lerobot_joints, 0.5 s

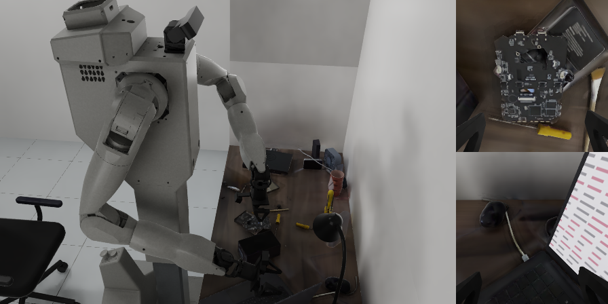R joints 26 -3 -1 97 -4 -1 0, 452 -246 115, 94 -1 -35, -1 -100 0, 89. L joints 41 46 -91 -101 -51 -13 62, 370 136 84, 0 0 -100, -16 99 0, 89. Torso joints -114. Base. Camera 376 -1240 1334, -8 82 -56, 100 10 0
{"right_j1.pos": 26.5, "right_j2.pos": -3.3, "right_j3.pos": -0.7, "right_j4.pos": 96.9, "right_j5.pos": -3.7, "right_j6.pos": -0.9, "right_j7.pos": -0.2, "right_grip.pos": 99, "left_j1.pos": 41.4, "left_j2.pos": 46.2, "left_j3.pos": -91.3, "left_j4.pos": -101.0, "left_j5.pos": -50.7, "left_j6.pos": -12.8, "left_j7.pos": 62.4, "left_grip.pos": 99, "t1.pos": -114.5, "forward.pos": 0.0, "left.pos": 0.0, "turn_left.pos": 0.0}

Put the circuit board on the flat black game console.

{"right_j1.pos": 26.5, "right_j2.pos": -3.3, "right_j3.pos": -0.7, "right_j4.pos": 96.9, "right_j5.pos": -3.7, "right_j6.pos": -0.9, "right_j7.pos": -0.2, "right_grip.pos": 99, "left_j1.pos": 39.7, "left_j2.pos": 46.0, "left_j3.pos": -89.5, "left_j4.pos": -100.7, "left_j5.pos": -51.9, "left_j6.pos": -13.7, "left_j7.pos": 62.8, "left_grip.pos": 99, "t1.pos": -114.5, "forward.pos": -0.2, "left.pos": 0.2, "turn_left.pos": 0.0}
